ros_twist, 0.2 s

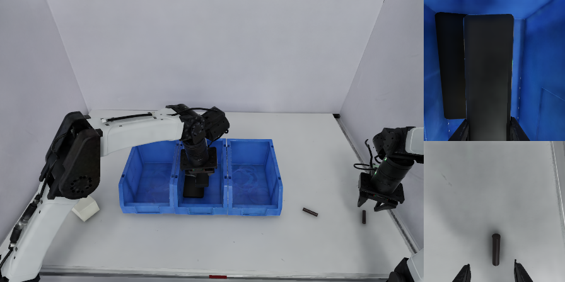R 267 -450 50, -1 0 -100, -39 -92 0, 41. L 353 30 85, 24 -9 -97, 1 -100 10, 38. Camera -179 -6 675, 76 1 -66, 2 -100 0

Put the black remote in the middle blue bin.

right_twist: {linear: {x: -0.003, y: -0.001, z: -0.048}, angular: {x: 0.00, y: 0.00, z: 0.00}}
right_gripper: {position: 0.041}
left_twist: {linear: {x: -0.005, y: -0.027, z: -0.111}, angular: {x: -0.28, y: 0.06, z: -0.06}}
left_gripper: {position: 0.028}
